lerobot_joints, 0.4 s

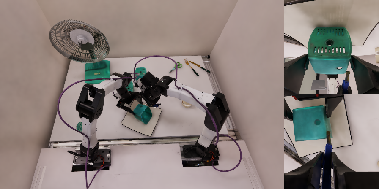R joints 48 98 85 -54 1 0, 250 -28 157, 27 30 -92, 75 -67 0, 13. L joints -27 115 84 -62 26 -80, 264 51 82, -25 -36 -90, 80 -60 1, 78. Camera -210 42 964, 55 -3 -84, -5 -100 0
{"right_j1.pos": 48.1, "right_j2.pos": 98.2, "right_j3.pos": 84.8, "right_j4.pos": -53.5, "right_j5.pos": 0.6, "right_j6.pos": 0.1, "right_grip.pos": 16, "left_j1.pos": -27.5, "left_j2.pos": 115.4, "left_j3.pos": 83.8, "left_j4.pos": -62.1, "left_j5.pos": 26.1, "left_j6.pos": -80.3, "left_grip.pos": 94}

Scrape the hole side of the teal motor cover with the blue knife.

{"right_j1.pos": 53.8, "right_j2.pos": 98.3, "right_j3.pos": 84.8, "right_j4.pos": -54.3, "right_j5.pos": 0.7, "right_j6.pos": 0.0, "right_grip.pos": 0, "left_j1.pos": -27.5, "left_j2.pos": 115.4, "left_j3.pos": 83.8, "left_j4.pos": -62.1, "left_j5.pos": 26.1, "left_j6.pos": -80.1, "left_grip.pos": 66}
